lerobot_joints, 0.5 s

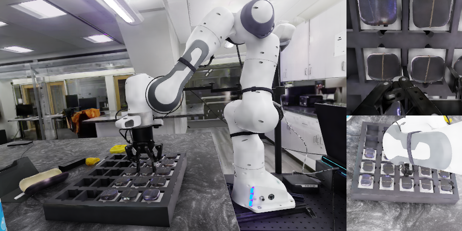R joints 16 -16 -5 -154 -1 137 -76, 389 72 67, -1 0 -100, -100 7 1, 53. Camera 197 733 349, 11 -99 -13, -99 -10 -8
{"j1.pos": 15.5, "j2.pos": -16.5, "j3.pos": -5.3, "j4.pos": -154.1, "j5.pos": -1.3, "j6.pos": 137.0, "j7.pos": -75.9, "grip.pos": 59}

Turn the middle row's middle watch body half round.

{"j1.pos": 14.9, "j2.pos": -19.7, "j3.pos": -4.9, "j4.pos": -152.9, "j5.pos": -1.4, "j6.pos": 132.7, "j7.pos": -72.3, "grip.pos": 37}
